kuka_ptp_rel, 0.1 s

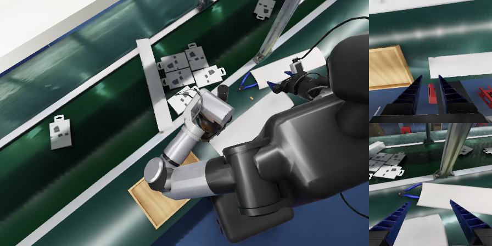R joints 25 -13 8 -135 -13 49 -93, 334 -213 97, 79 14 -60, 16 -99 -2, 103. L joints -17 48 -29 -137 57 109 13, 174 183 98, -11 -7 -99, 25 -97 4, 45. Camera 6 374 1004, 28 -11 -95, -35 -94 0

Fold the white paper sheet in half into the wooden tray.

L: PTP_REL {A1 -0.57, A2 0.49, A3 -2.55, A4 0.58, A5 1.11, A6 -1.47, A7 -2.58}
L: GRIP(38.2)
